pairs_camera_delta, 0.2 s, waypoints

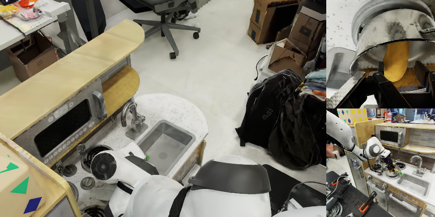R -122 215 1093, 8 22 97, -99 -9 10, 50. Camera 1045, 0 -72 -70

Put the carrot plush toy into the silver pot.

position x=+0 y=-7 z=-62 rotation rx=-4.1 ry=-2.0 rz=-0.4 grip=+5
